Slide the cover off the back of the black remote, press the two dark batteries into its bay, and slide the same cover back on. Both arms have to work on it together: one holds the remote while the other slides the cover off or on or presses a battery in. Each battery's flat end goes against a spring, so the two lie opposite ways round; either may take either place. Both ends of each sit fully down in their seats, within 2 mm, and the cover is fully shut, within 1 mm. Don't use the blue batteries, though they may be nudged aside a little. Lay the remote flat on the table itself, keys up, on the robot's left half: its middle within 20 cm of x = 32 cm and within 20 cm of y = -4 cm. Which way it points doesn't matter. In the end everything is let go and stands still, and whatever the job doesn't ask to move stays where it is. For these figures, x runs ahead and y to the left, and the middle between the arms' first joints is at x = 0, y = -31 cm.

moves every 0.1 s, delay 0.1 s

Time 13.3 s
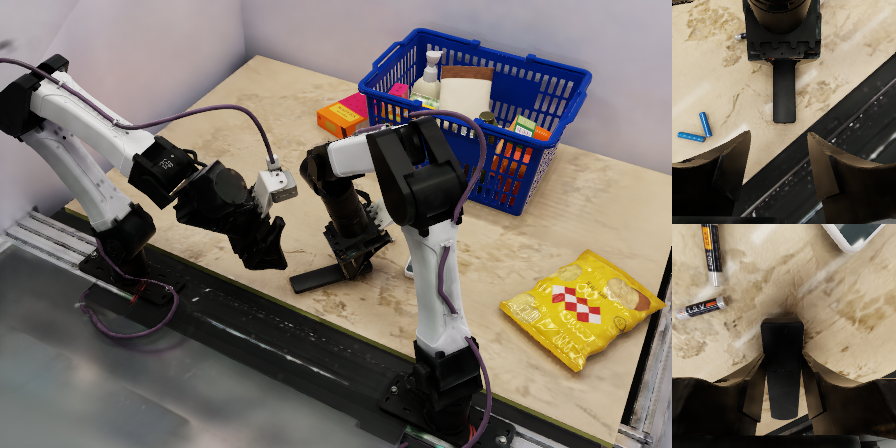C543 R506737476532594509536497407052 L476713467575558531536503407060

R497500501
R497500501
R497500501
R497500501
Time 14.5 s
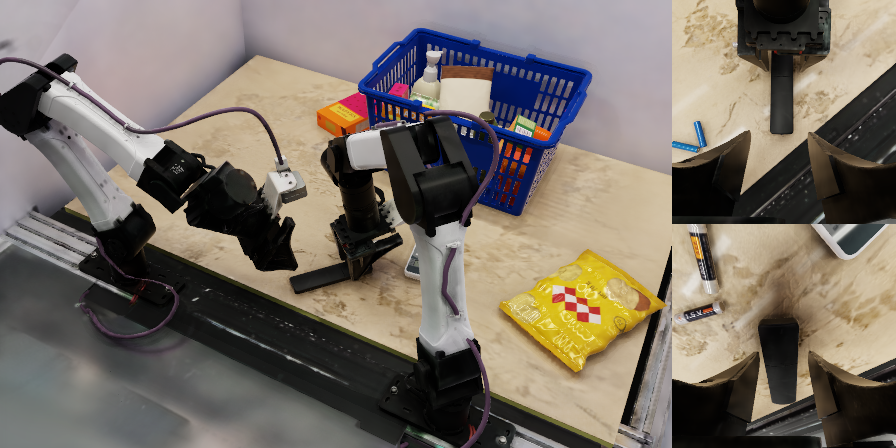C543 R508735476515599501534496406054 L482715468576557532537502407060

R499501504496498514500 L510528503500503502500
R497504504498498511500 L509529503500502502500
R495506503499497507500 L507528502
R495507502500498504500 L506528501
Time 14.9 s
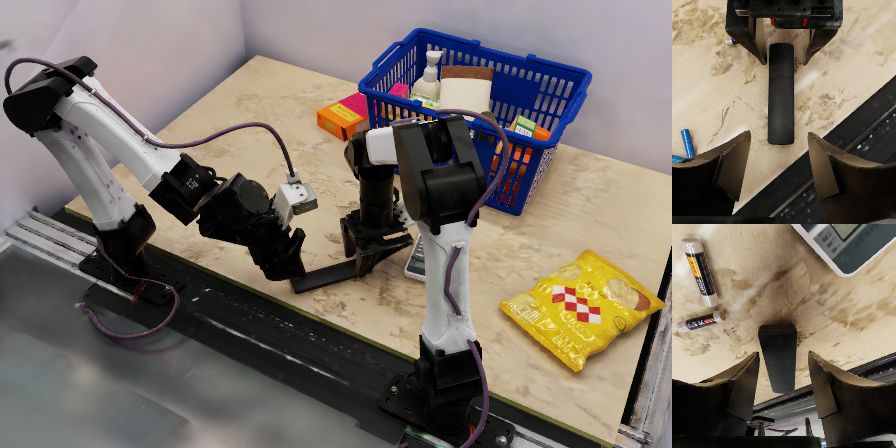C543 R509734476504600497534496406054 L485722469575558532537503407060

R496506502500498503500 L503521501
R496506502 L502519502
R497505503 L502517502
R498505503 L501519502
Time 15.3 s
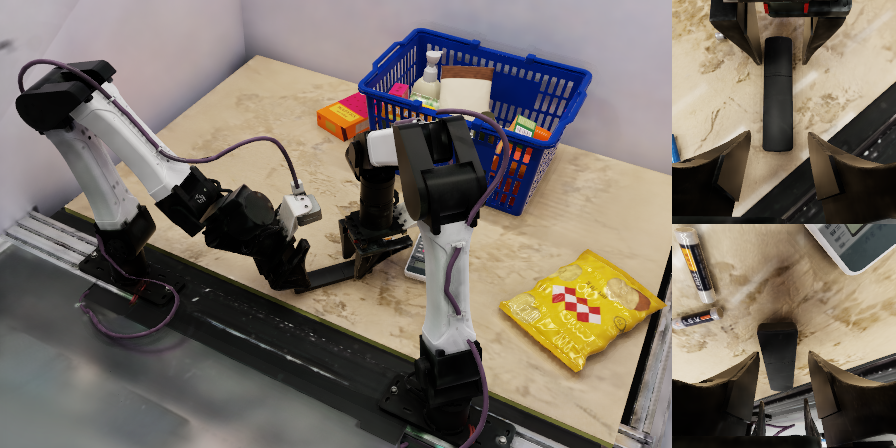C543 R508735476502600497536497407054 L486727469576557531537502407060

R498505503 L498518502
R499505503 L498516502
R499505502 L497515502
R500505501 L497517503
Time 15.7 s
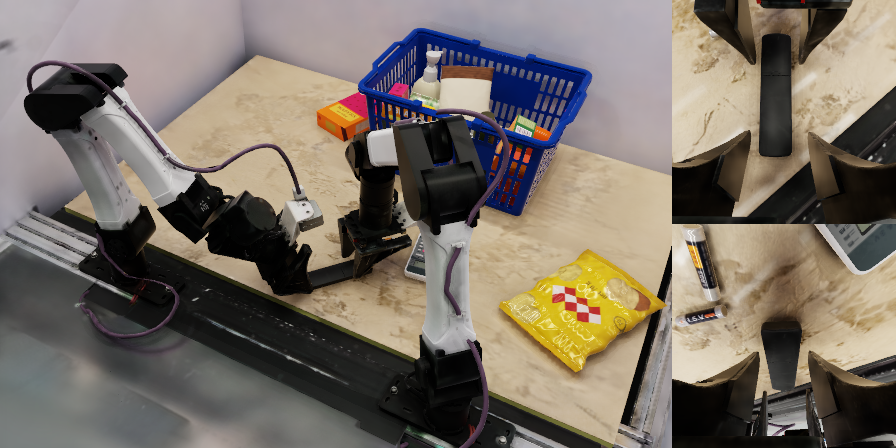C543 R508735476501600498536498407054 L487729468576557531537501407060

R500505500 L496517503500502503500
R500503500 L496516503500502503500
L496514503500502502500
L495512503500502503500
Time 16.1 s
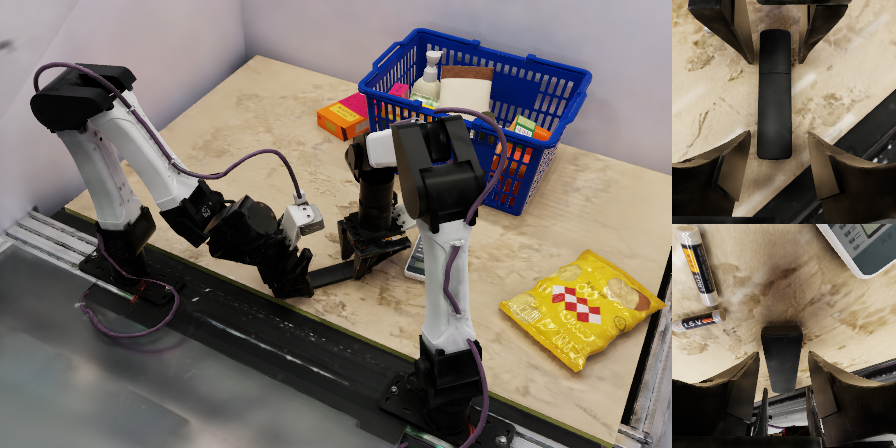C543 R508736476501600497536497407054 L487732468576557531537501407060

L495511503500501503500
L495510503500501503500
L495510503500501503500
L495510503500501503500
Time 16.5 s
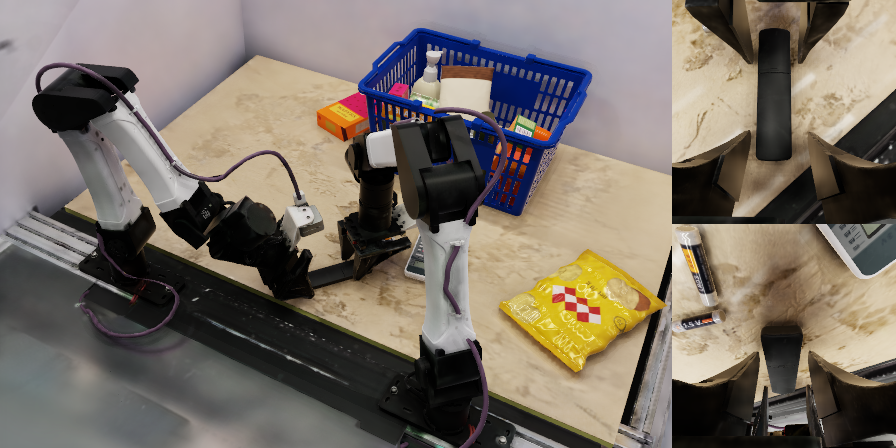C543 R508736476501600497536497407054 L487732468577556530536501407060

L494509503500501504500
L496506501
L498502500
L498502500
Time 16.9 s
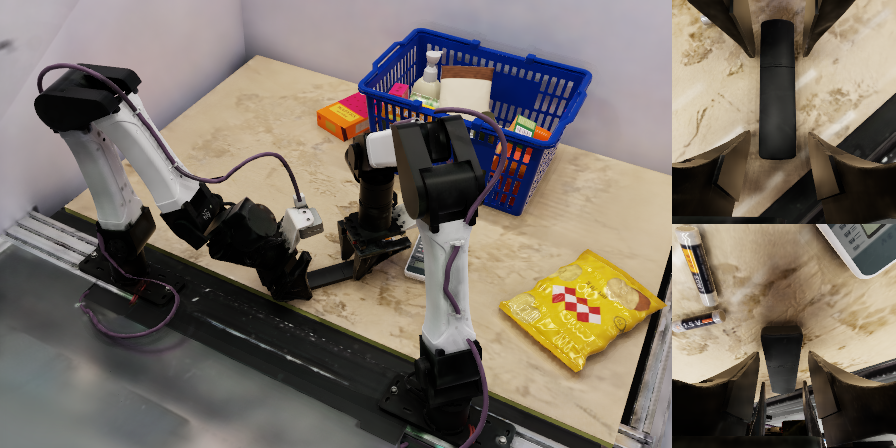C543 R508736476501600497536497407054 L486734469576558530536501407060

L498502501
L498501501
L498501501
L498501501
L498501501
L498501501
L499501501
L499501501
R500499501501501500460 L499501501501500501460
R500500500500501500460 L499501501501500501460
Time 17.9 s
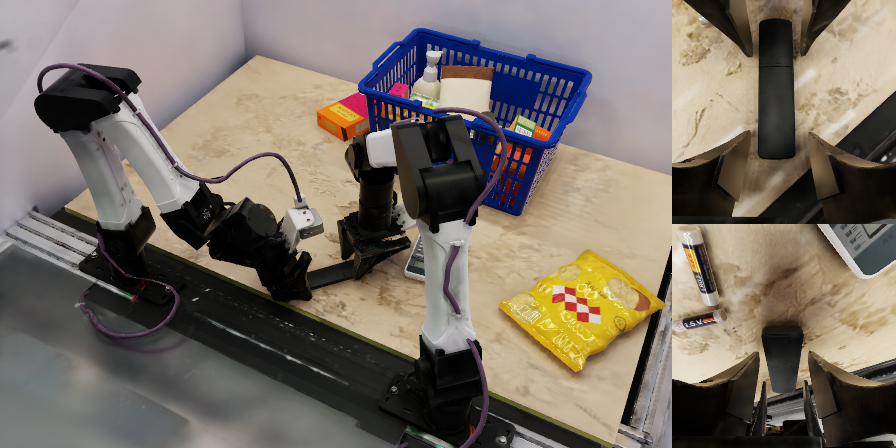C543 R508736476501600497536497407042 L486734469576558530535501407048

R500500500500501500460 L499501501501500501460
R500500499500500499464 L499501501501500501462
R500500500500500500464 L499501500501500500462
R500500500500500500464 L499501500501500500462
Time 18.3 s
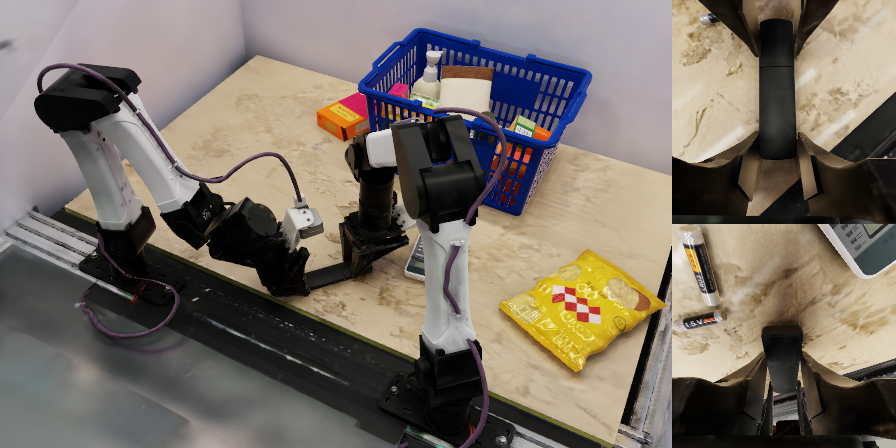C543 R508736477501600497536497407037 L486734469576558530536501407038

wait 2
R506500502
R512500504
R517500506
R522500508
R524501509 L499502501
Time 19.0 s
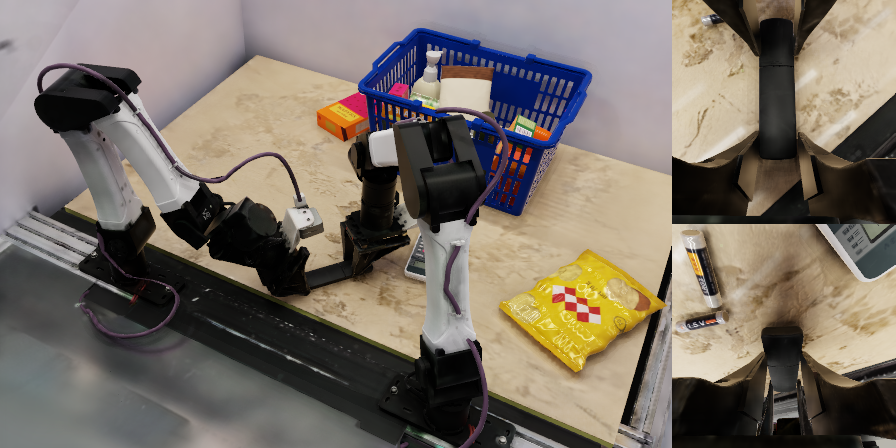C543 R509736477498600497536498407037 L486734469576558530536502407038

R525501509501500496490 L498502500
R517501505500499497490
R509501502500497497490
R505497500500497498490
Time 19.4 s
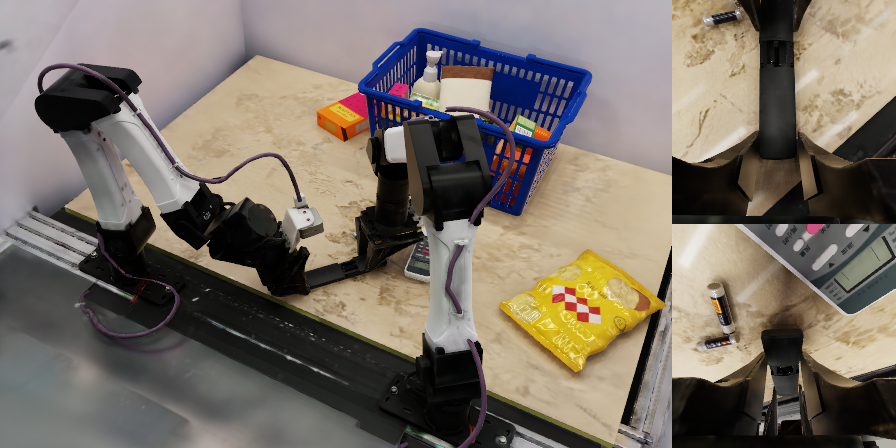C543 R515736480499600498533498406037 L486734470576558531536503407038

R503494499500497498490
R502491499500498498490
R502489498
R502488498
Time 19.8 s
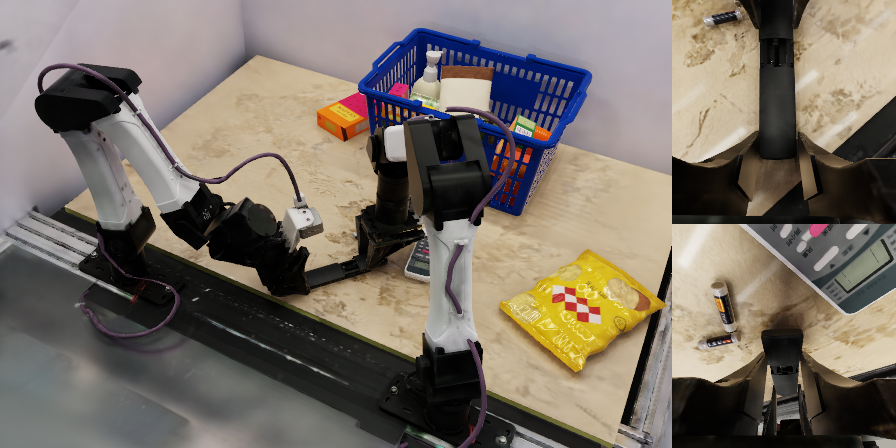C543 R515735480500600498534498406037 L486734470576558531536502407038

R502486498
R501485498
R502487497
R502490496
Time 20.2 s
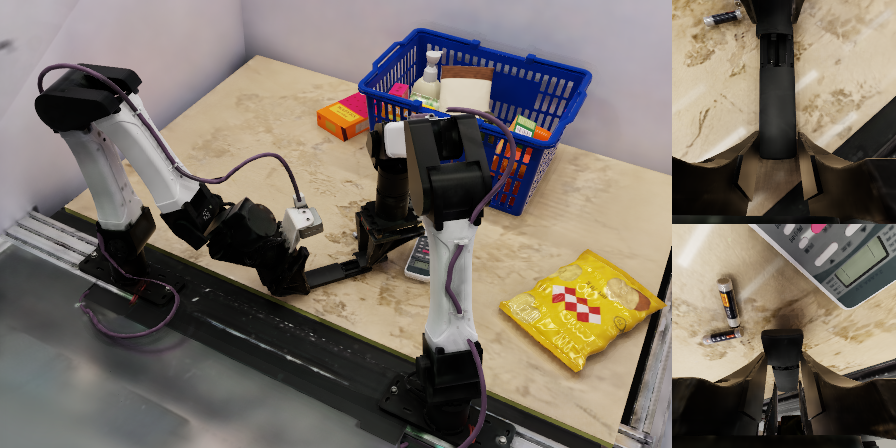C543 R515733481500600498534498406037 L486734470576558531536502407038

R502491496
R502491497
R502491497
R502491498
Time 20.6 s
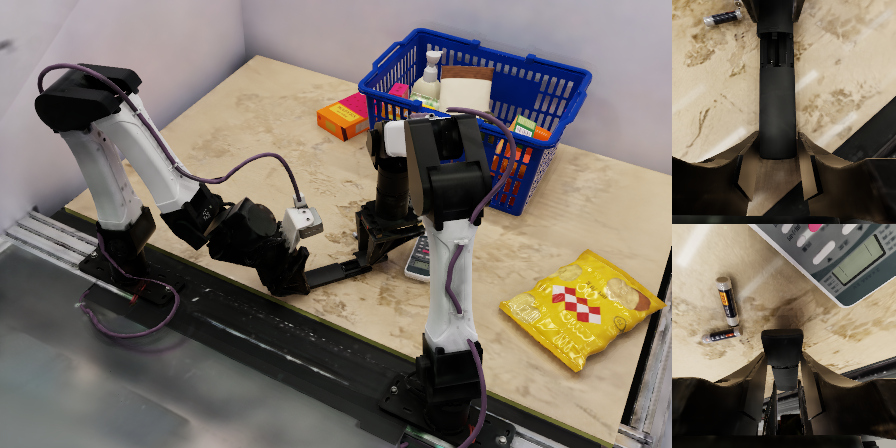C543 R515733480500600497534497406037 L486734470576558531536502407038

R501492498
R501492499
R500494500
R499498500
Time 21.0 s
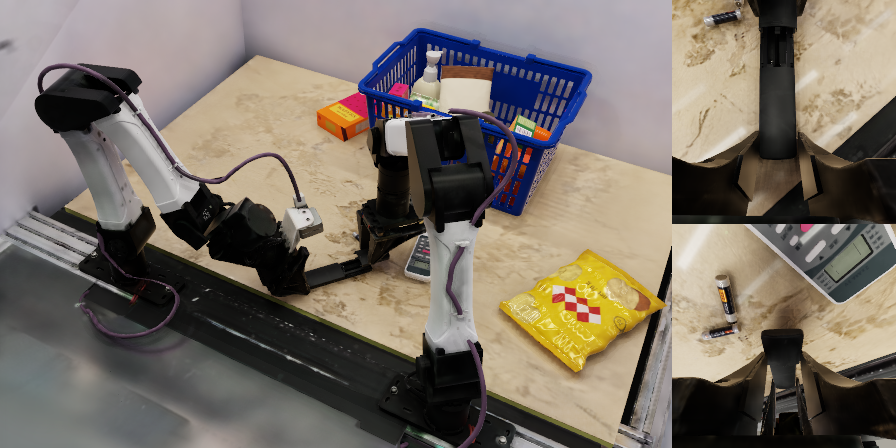C543 R516731480501600498534498406037 L486734470576558531536502407038

hold
R499502500
R499502500
hold
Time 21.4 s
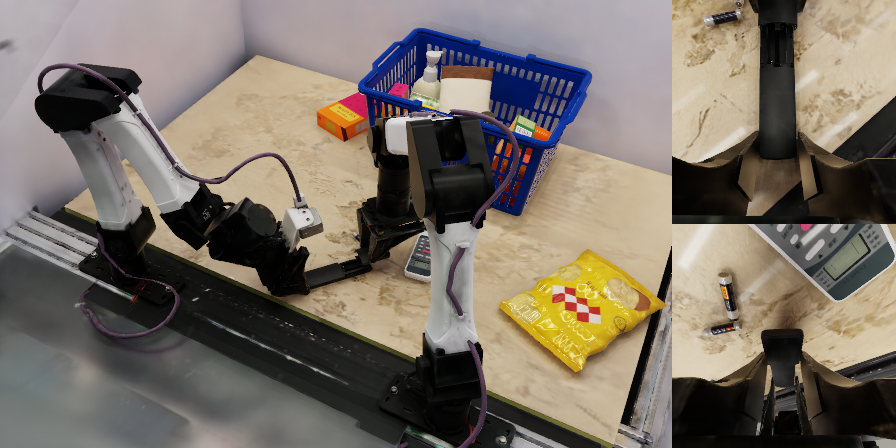C543 R516730480502600498535498406037 L486734470576558531536502407038

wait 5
R500492494
R500483488
R501484473
R503488460
R504496452
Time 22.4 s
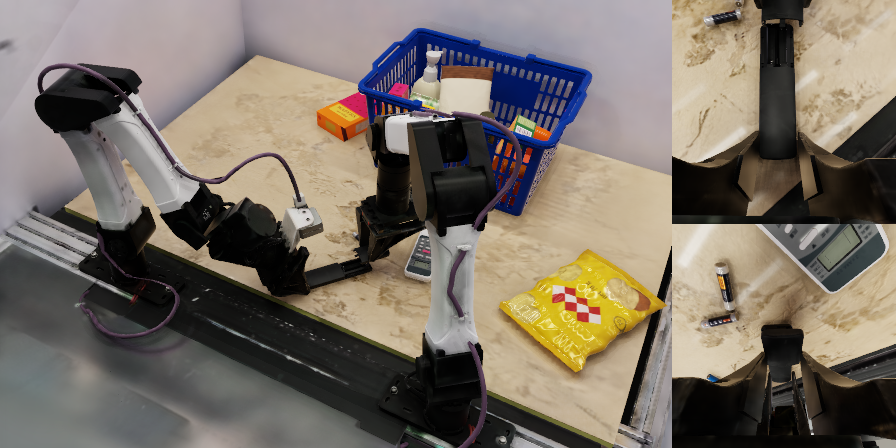C543 R515726476501600500536500407037 L486734470576558531536502407038

R504510456
R503518469
R502521478
R501517488
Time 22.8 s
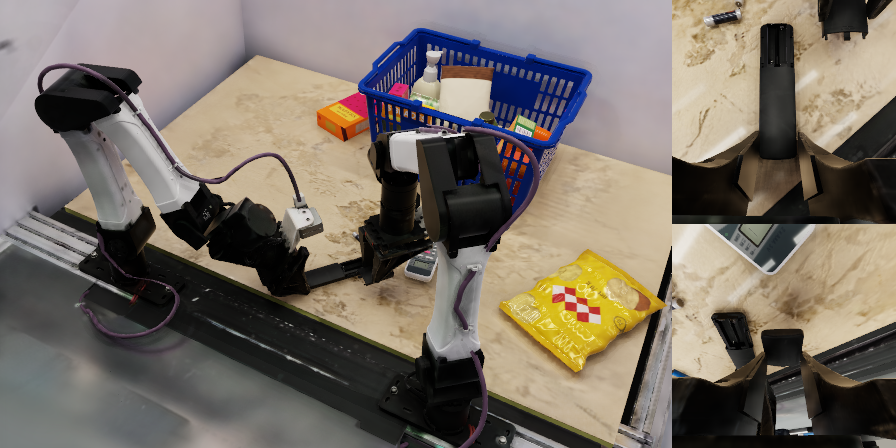C543 R517729462502600496538495408037 L486734470576558531536502407038

R499514496502503501490
R499513499502503501490
R499511499502503501490
R500512498
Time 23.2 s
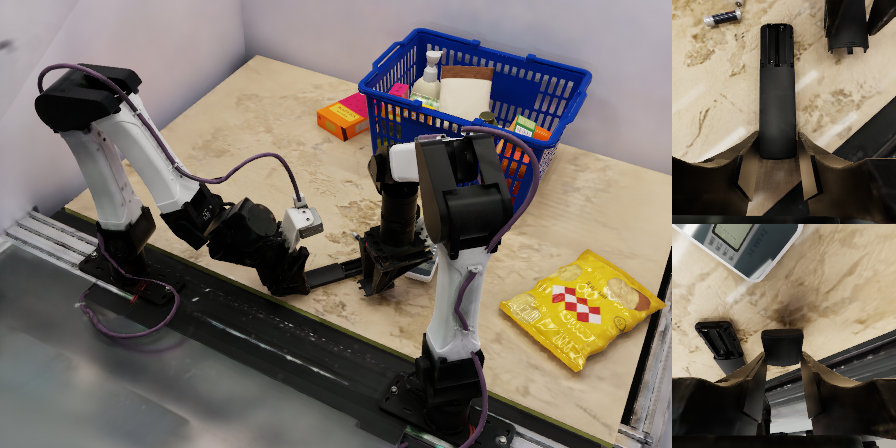C543 R517732462502600497538497407037 L486734470576558531536502407038

R500513498
R500514497
R500515497
R500517496499503500490
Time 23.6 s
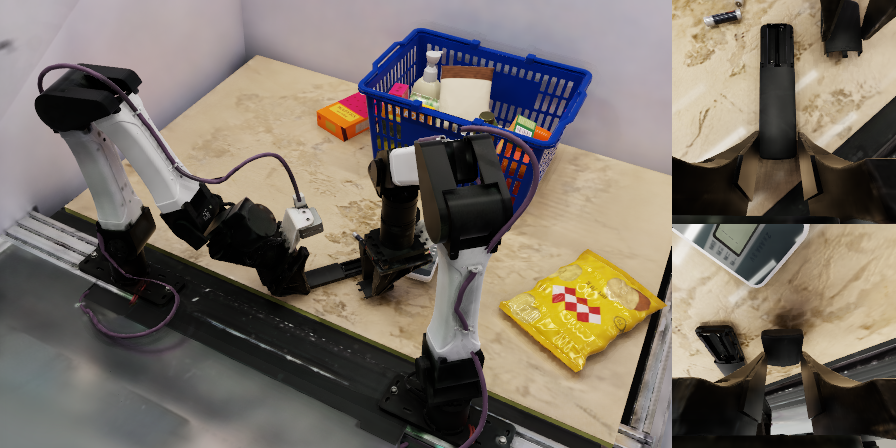C543 R516734462502600499538499407037 L486734470576558531536502407038

R500515496498503500490
R501514495498503500490
R501512495497503500490
R501512494497503500490
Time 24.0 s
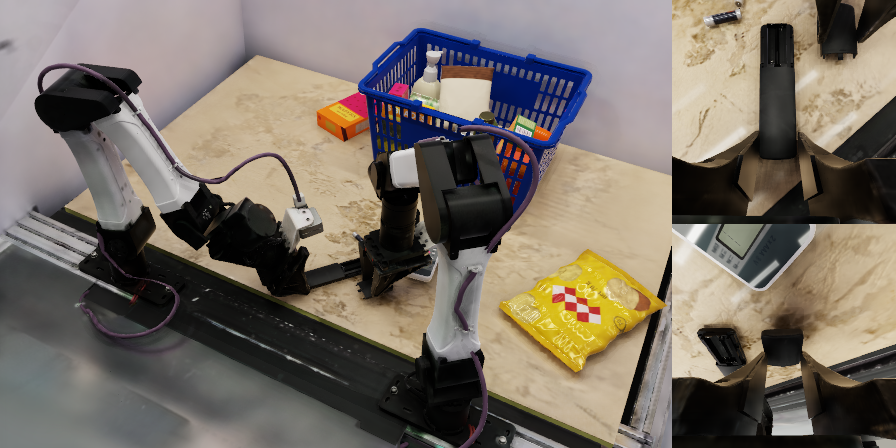C543 R516734463501600501538500407037 L486734470576558531536502407038

R501512493496503500490
R501512493496503500490
R501511494497502500490
R500507496
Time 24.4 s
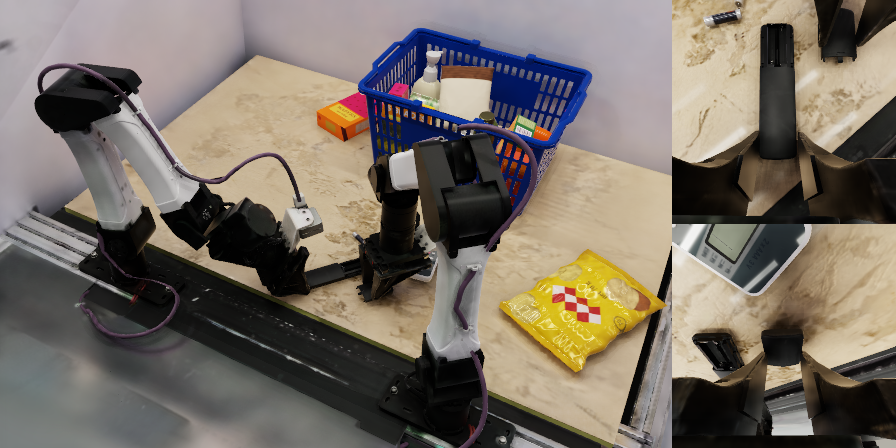C543 R517737462502600498536497407037 L486734470576558531536502407038

R500502499
hold
hold
hold
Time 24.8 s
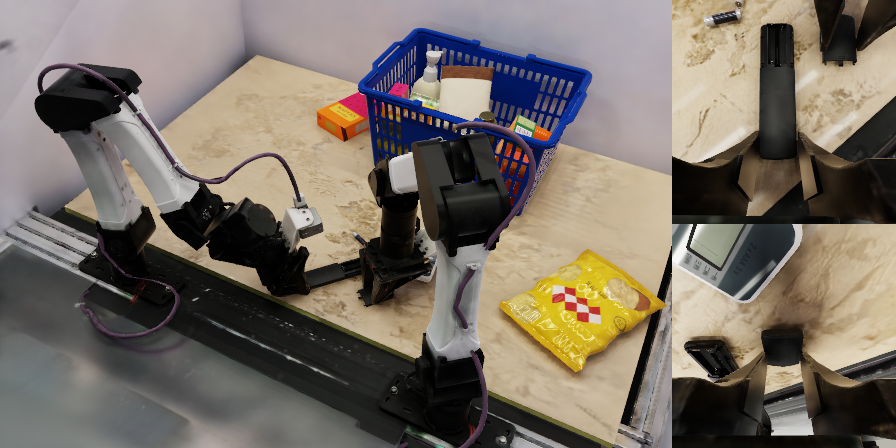C543 R517737461502600498536498407037 L486734470576558531536502407038

hold
R500499499499500500514
R500499499499500500514
R500499499499500500513
hold
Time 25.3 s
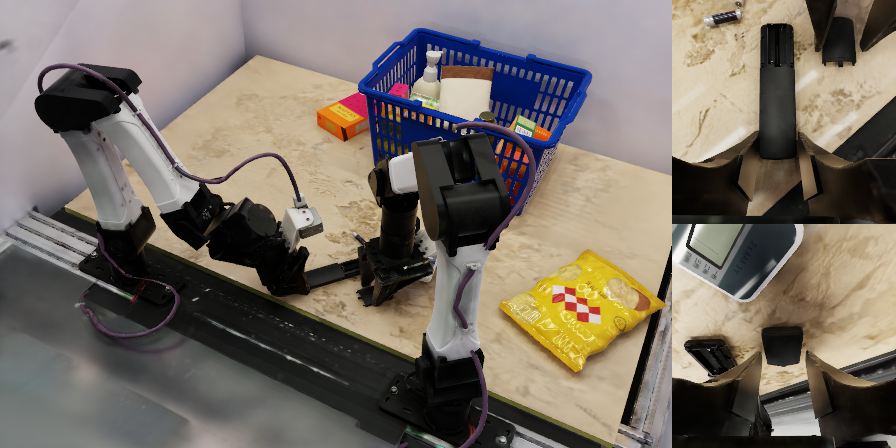C543 R516737461501600498536498407050 L486734470576558531536502407038

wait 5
R500497501
R500494501
R500487501500499499500
R500480502501498499500
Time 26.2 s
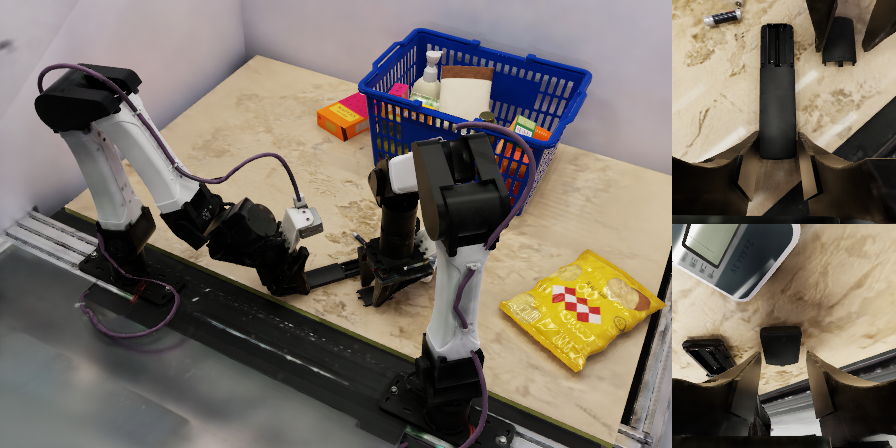C543 R516737461501600497536497407050 L486734470576558531536502407038

R500471505502490498500
R500464506503481497500
R499461514505467496500
R499463519506455494500
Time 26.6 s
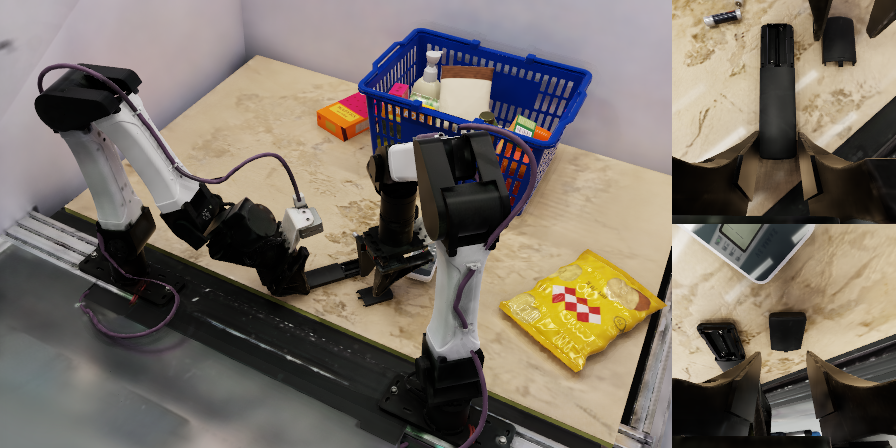C543 R516729464502600498545498411050 L486734470576558531536502407038

R500473525507446492500
R501485528506440490500
R502496530506438490500
R502499534508436491500
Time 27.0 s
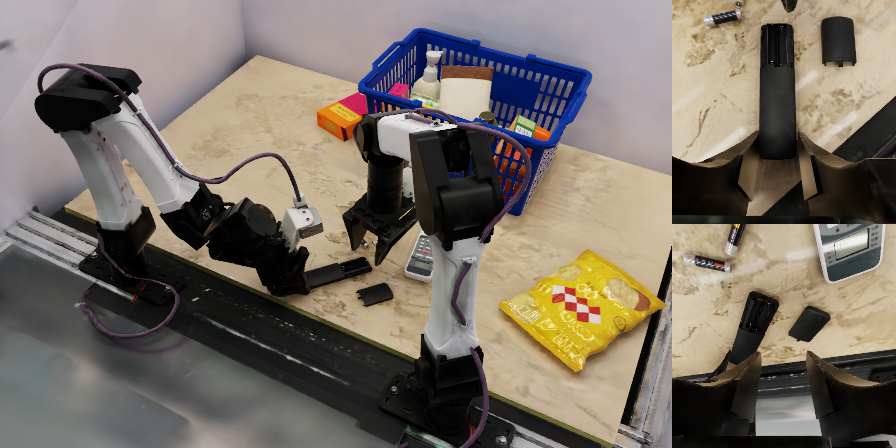C543 R514723474504600507582501443050 L486734470576558531536502407038

R501499538510436494500
R499500543512435496500
R496502547514436498500
R493504549515436501500
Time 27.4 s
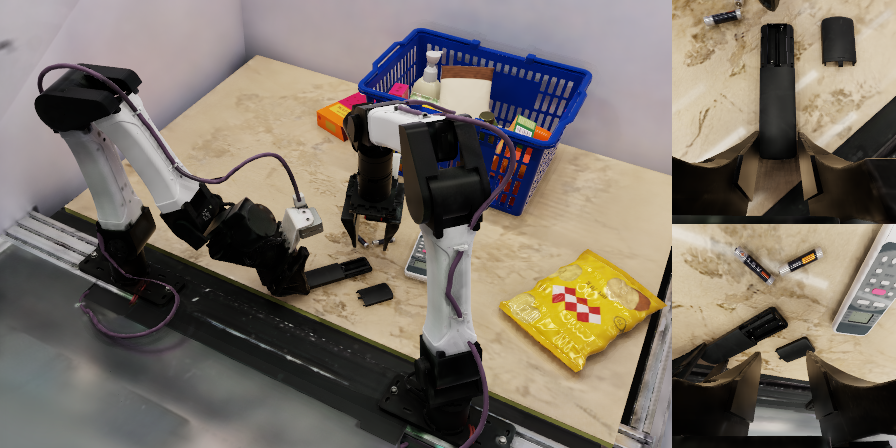C543 R515724482502599513600499496050 L486734470576558531536502407038

R492506544514444503500
R492506541513452504500
R492505533511466504500
R494503527510478503500
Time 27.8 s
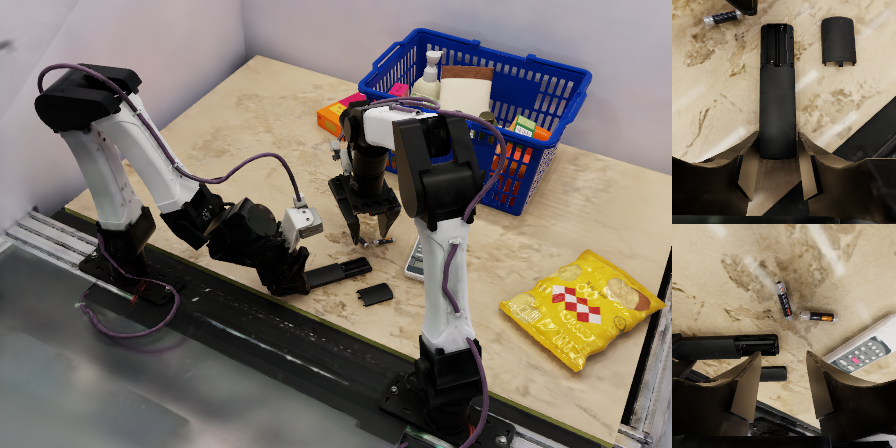C543 R513728490492598517591500541050 L486734470576558531536502407038

R495499522509487503500
R495496519508492503500
R496495516507494503500
R496496514506496502500
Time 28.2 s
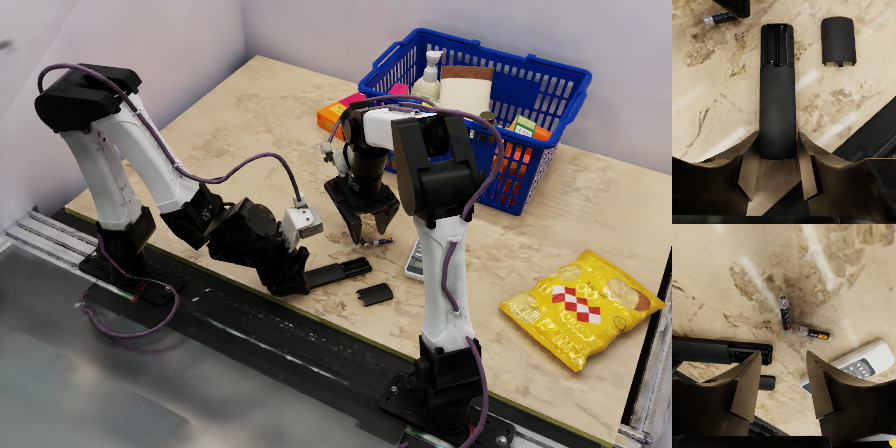C543 R513729492489598518587500549050 L486734470576558531536502407038

R497496514506497502500
R497496514506498502500
R497496513505498502500
R498496510504499502500
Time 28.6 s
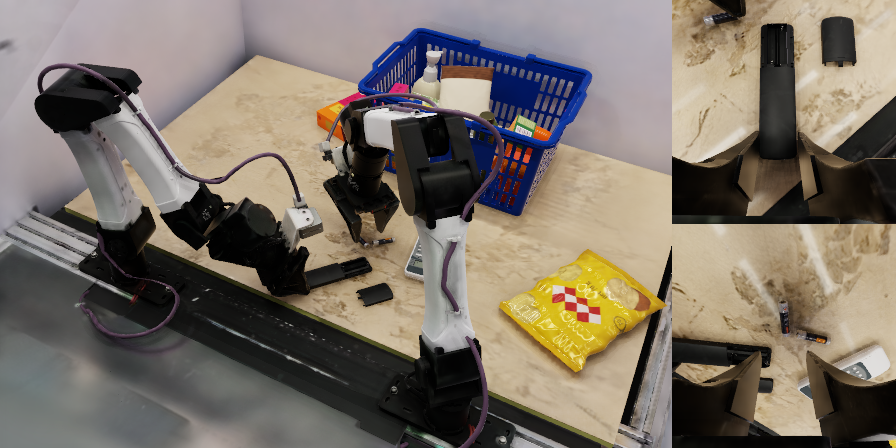C543 R512729494488597521586500551050 L486734470576558531536502407038

R498497506
R499499502
hold
hold
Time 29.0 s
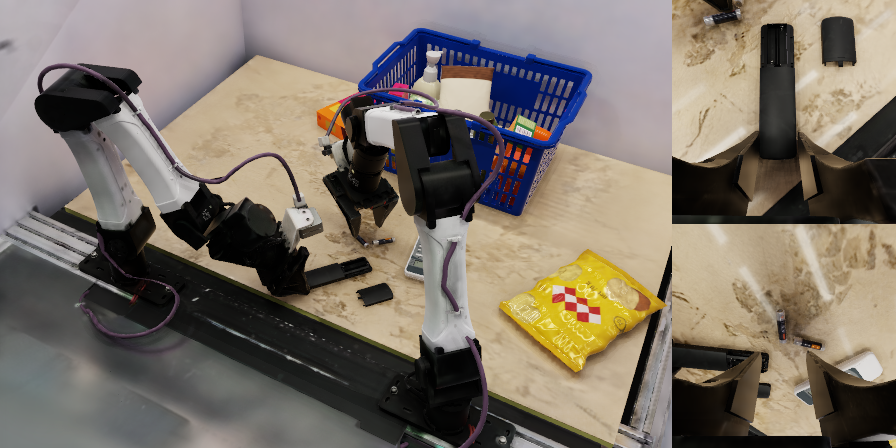C543 R512728496487596523586499551050 L486734470576558531536502407038

hold
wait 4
R500502498499500500468
R499504498499500500468
R499508497499499500478
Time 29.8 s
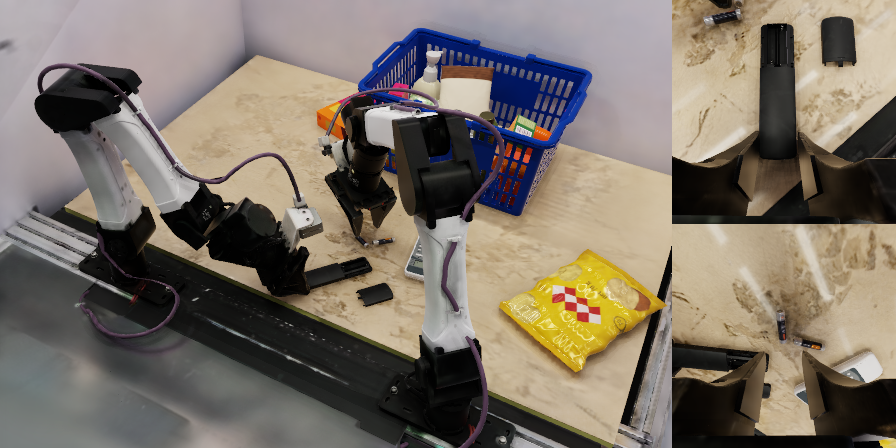C543 R512728496487596523586500551019 L486734470576558531536502407038

R499513497
R499517497
R499521495499498499500
R500520494
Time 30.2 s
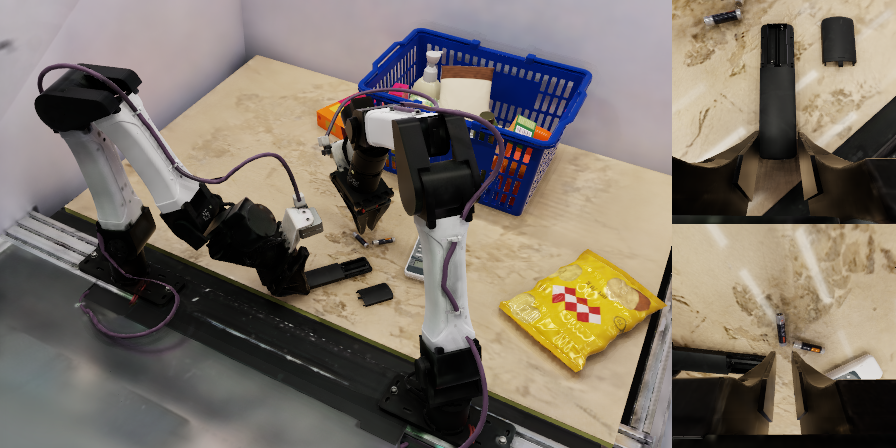C543 R512729496486596525586499551018 L486734470576558531536502407038

R500519494
R501518496
R500518496
R501517495
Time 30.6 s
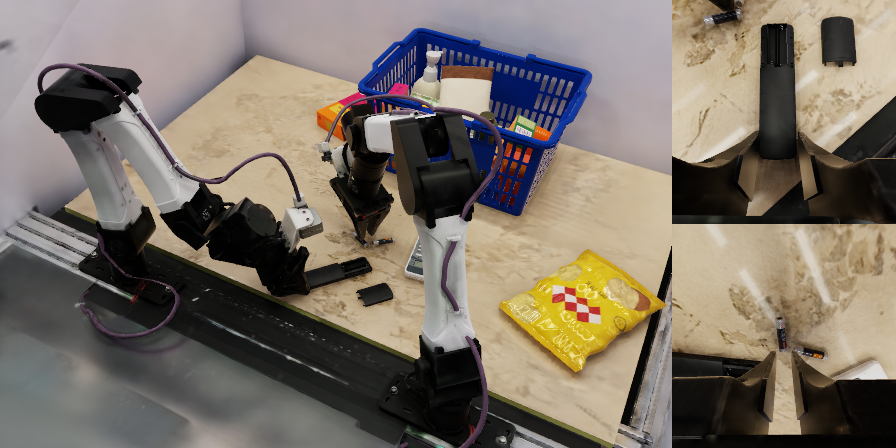C543 R512732496486596525586499552018 L486734470576558531536502407038

R501516495498498499500
R501515495498498499500
R501513495
R501513494497499499500
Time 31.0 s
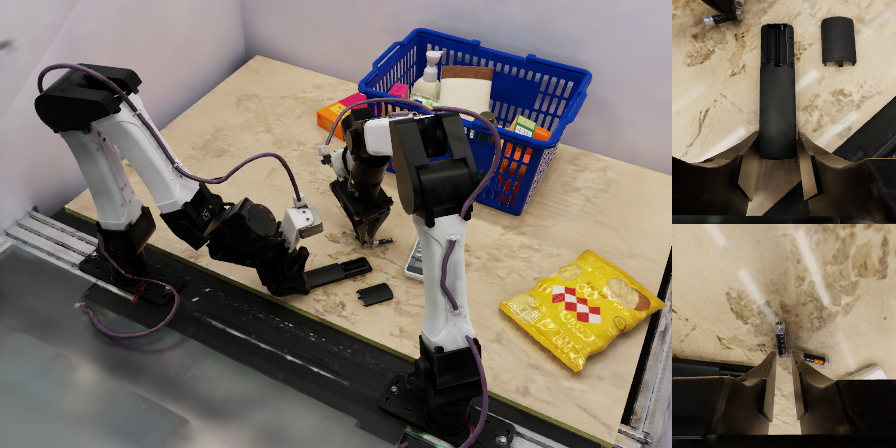C543 R512734496486596525585499552018 L486734470576558531536502407038

R501511493497499499500
R501510493
R500509493
R500509493
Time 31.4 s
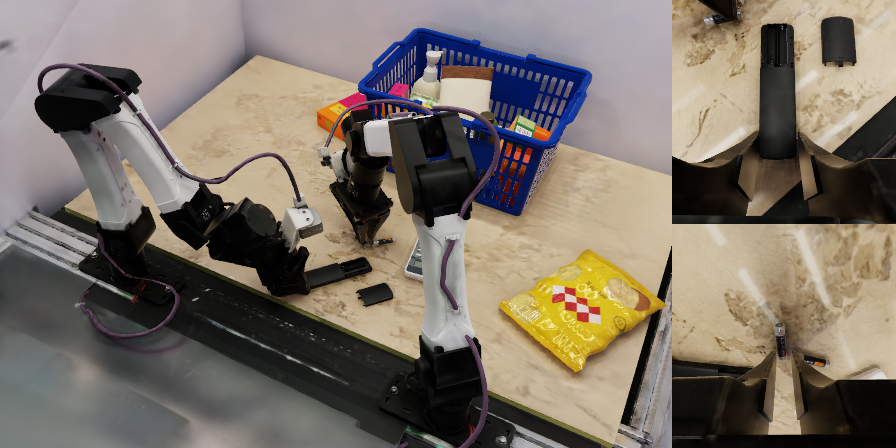C543 R512735496486596525585499553018 L486734470576558531536502407038

R501509494
R501507495
R500503498
hold
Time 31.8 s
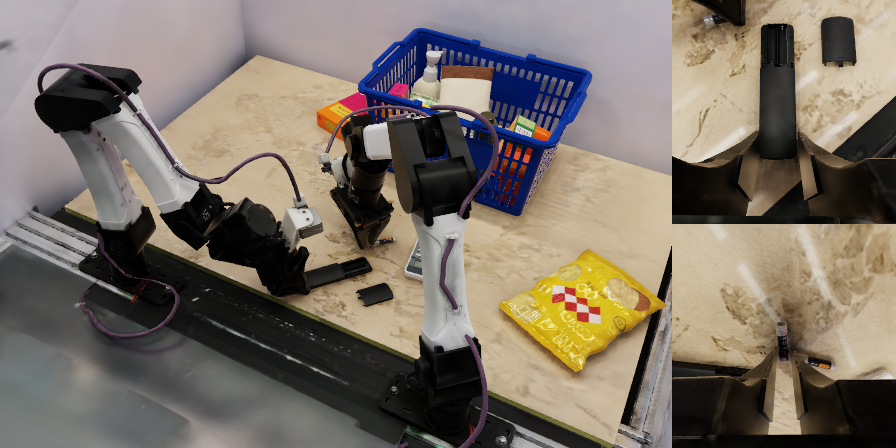C543 R512737494487597522585500553018 L486734470576558531536502407038

R499498501
hold
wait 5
R499499500501500500482
R499499500501500500482
